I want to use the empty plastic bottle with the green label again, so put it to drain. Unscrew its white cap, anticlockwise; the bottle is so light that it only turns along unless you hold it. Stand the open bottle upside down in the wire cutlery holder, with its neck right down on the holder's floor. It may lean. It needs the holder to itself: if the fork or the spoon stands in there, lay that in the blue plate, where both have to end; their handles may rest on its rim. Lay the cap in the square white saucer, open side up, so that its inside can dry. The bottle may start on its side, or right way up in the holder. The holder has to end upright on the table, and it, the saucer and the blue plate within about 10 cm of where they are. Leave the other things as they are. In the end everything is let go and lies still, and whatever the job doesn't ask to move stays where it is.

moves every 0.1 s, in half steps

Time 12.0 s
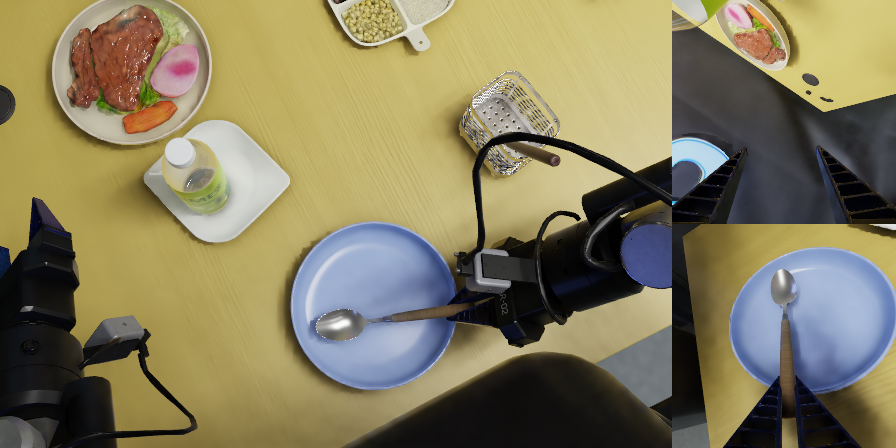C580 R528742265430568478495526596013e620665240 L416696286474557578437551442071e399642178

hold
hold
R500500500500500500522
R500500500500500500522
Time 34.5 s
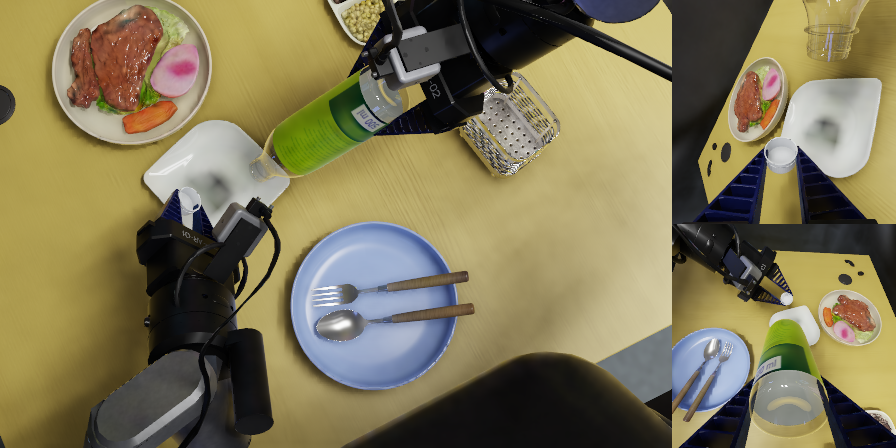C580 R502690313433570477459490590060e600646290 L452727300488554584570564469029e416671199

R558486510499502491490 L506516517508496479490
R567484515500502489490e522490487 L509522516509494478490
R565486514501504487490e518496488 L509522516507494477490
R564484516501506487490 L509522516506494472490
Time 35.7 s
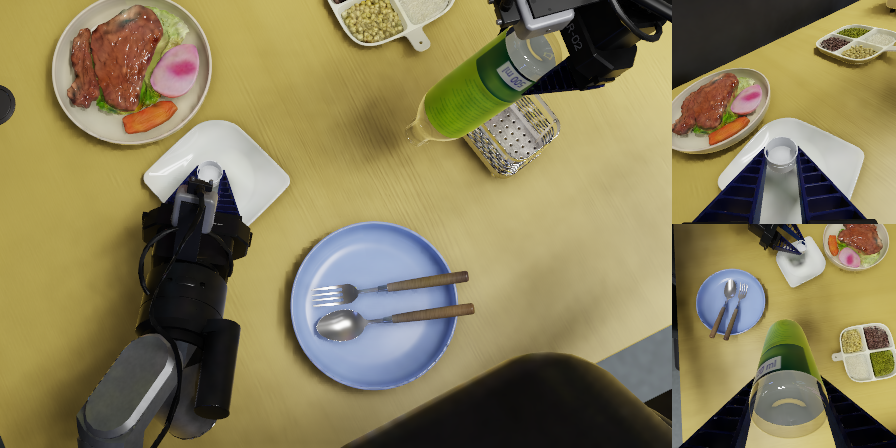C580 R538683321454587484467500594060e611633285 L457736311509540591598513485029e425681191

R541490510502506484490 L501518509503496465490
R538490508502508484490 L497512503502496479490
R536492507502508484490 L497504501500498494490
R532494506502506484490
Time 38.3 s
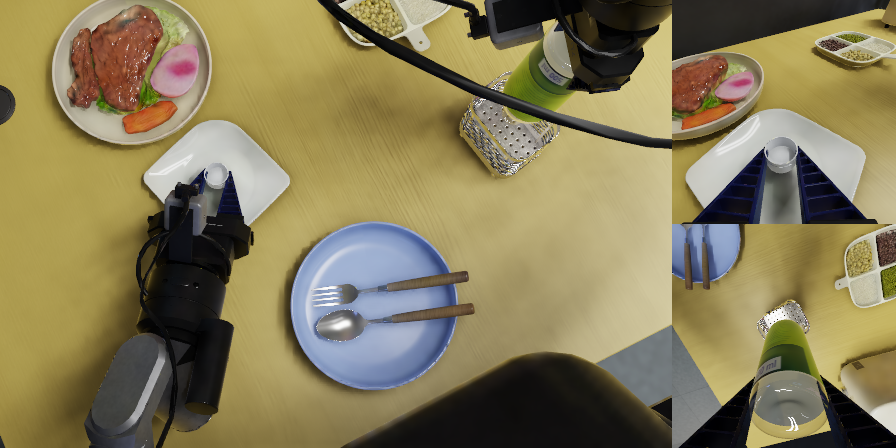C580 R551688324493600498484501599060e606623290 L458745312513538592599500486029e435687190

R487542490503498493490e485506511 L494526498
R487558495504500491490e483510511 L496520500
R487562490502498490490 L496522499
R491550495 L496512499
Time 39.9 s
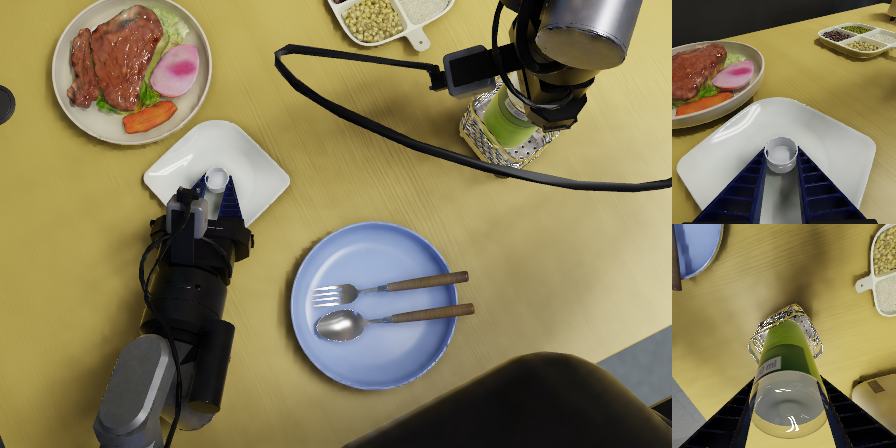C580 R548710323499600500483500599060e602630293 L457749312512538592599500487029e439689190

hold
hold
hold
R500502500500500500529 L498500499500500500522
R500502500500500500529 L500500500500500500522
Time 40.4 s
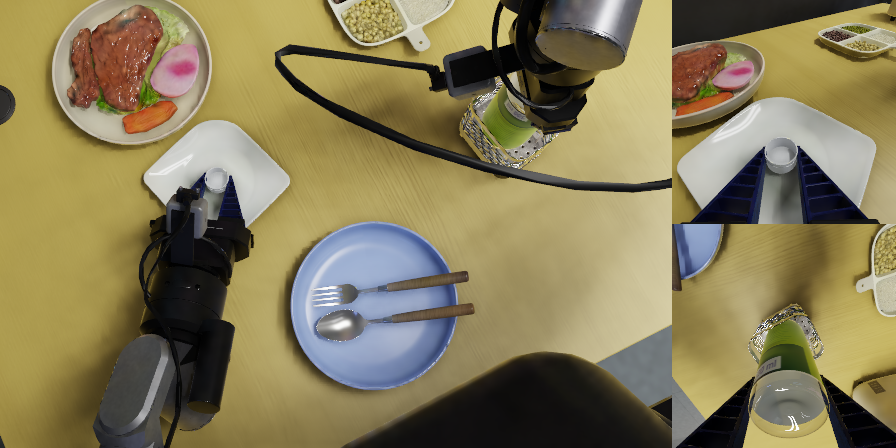C580 R548710323499600500483500599072e602630293 L457749312512538592599500487039e439689190

R500500500501500498525 L500500500500500500518
R500500500501500498506
hold
hold
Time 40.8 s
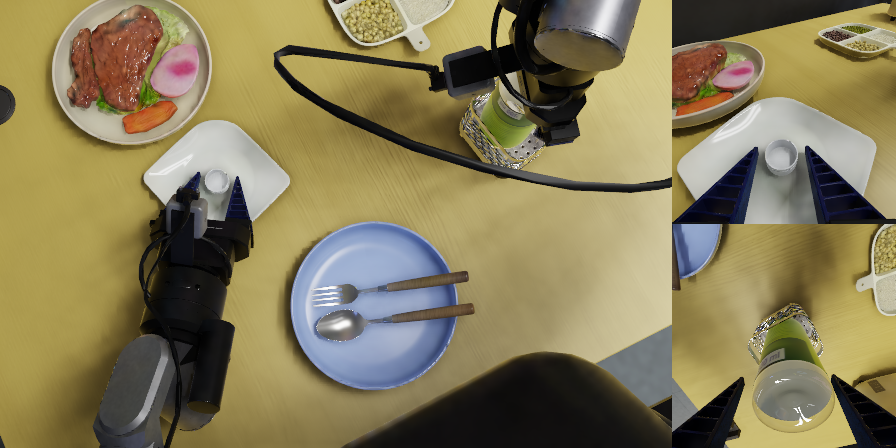C580 R548711323499600501484499599087e602630293 L457749312512538592599500487049e438689189

hold
R501464498500500500516 L497468480500500500521
R501430498500500500516 L495434462500500500521
R498410506502500501509 L502418456502502501513
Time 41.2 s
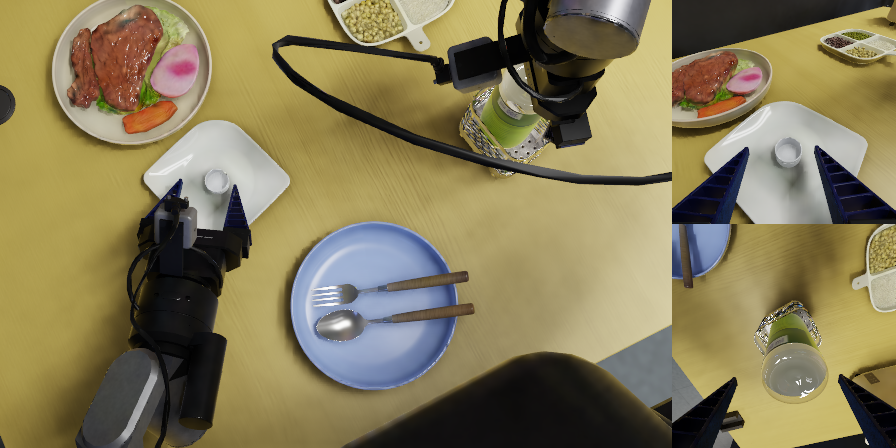C580 R548702322500600500484500599102e602627293 L455741307511538592599501488068e431685185

R499412504 L508416456
R498446506 L506452472
R498482506 L507484492
L505500498
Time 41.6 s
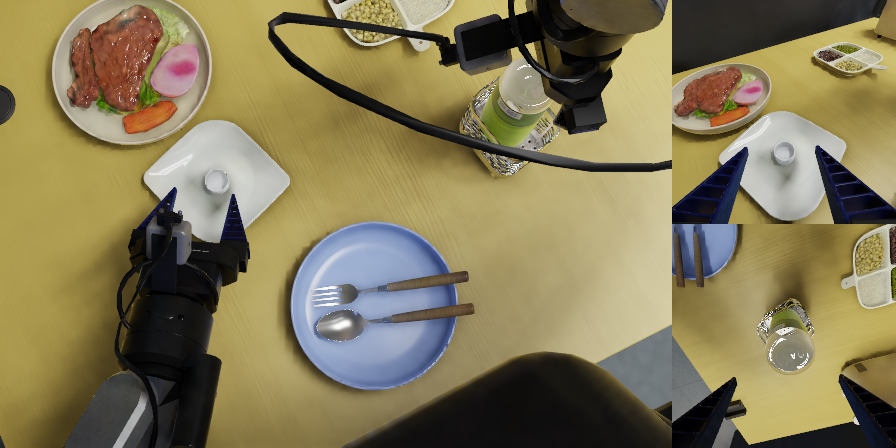C580 R548693323500600500483500599103e602623293 L456733302511537592599501487069e424681181

hold
hold
hold
hold
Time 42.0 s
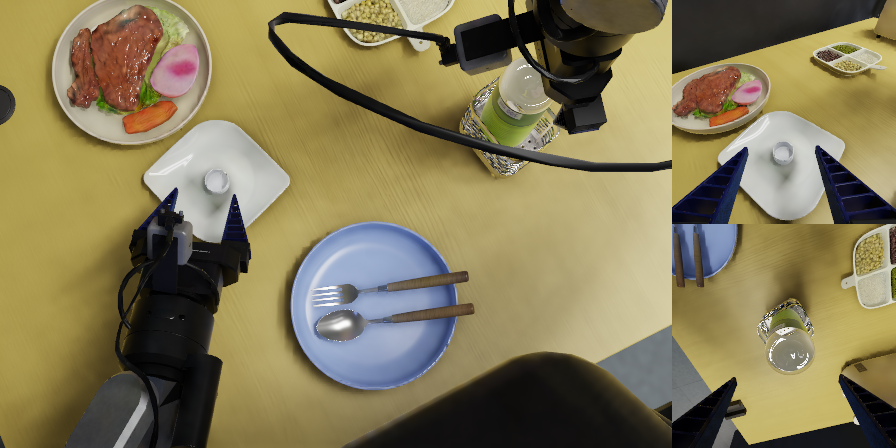C580 R548693323500600500483500599103e602623293 L456733302512537592599501487069e424681181

hold
hold
hold
hold
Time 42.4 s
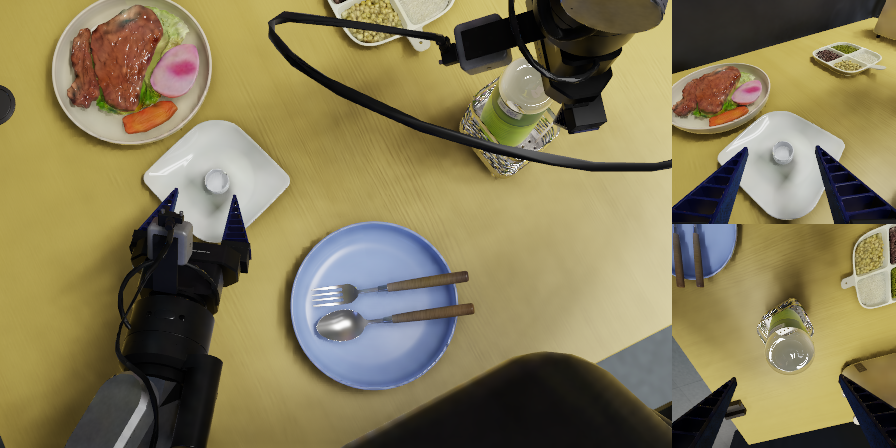C580 R548693323500600500483500599103e602623293 L456733302512537592599501487069e424681181

hold
hold
hold
hold
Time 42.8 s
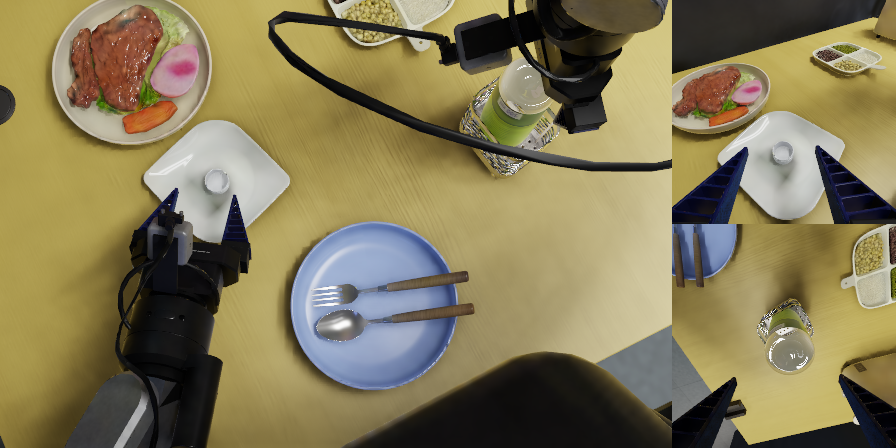C580 R548693323500600500483500599103e602623293 L456733302512537592599501487069e424681181

done
